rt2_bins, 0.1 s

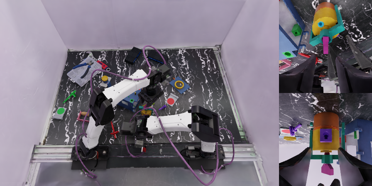R 168 8 85, 50 -7 -86, 16 99 1, 48. L 222 4 156, 3 -3 -100, -71 -71 0, 34. Camera -178 29 962, 50 1 -87, -1 -100 -1

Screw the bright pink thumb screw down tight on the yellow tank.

0 129 127 125 128 128 128 111 128 128 125 128 128 128 153
